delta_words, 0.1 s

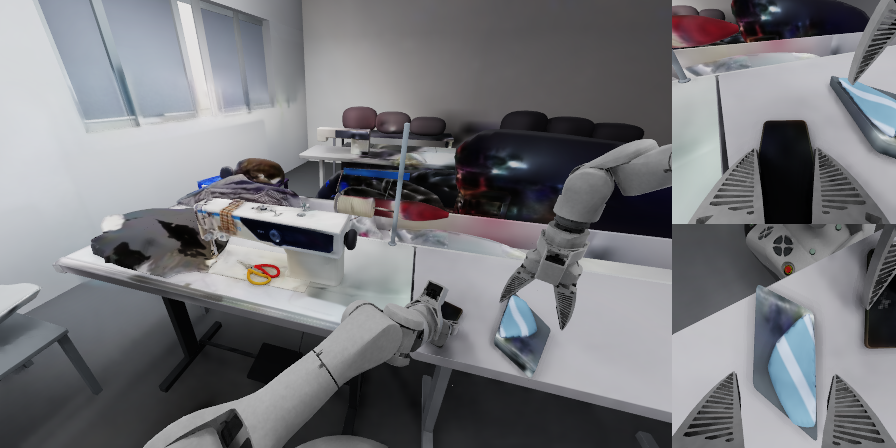R 490 506 502, 0 100 0, -73 0 68, 119. L 284 564 534, 53 57 63, 76 0 -65, 73. Base. Camera 581, 0 46 89, 100 0 0

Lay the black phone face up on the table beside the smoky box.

R right 0 tipaway 0 open 1 L right 4 up 3 tipright 1 open 28 B500500500
